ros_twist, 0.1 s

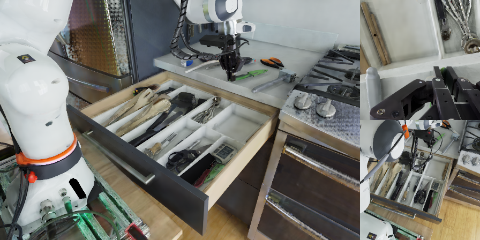R 675 -46 22, -1 -17 -98, 21 96 -17, 13. Camera -63 -514 412, 56 59 -57, 72 -70 -2

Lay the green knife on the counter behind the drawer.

twist: {linear: {x: -0.004, y: -0.002, z: 0.000}, angular: {x: 0.00, y: 0.00, z: 0.00}}
gripper: {position: 0.000}
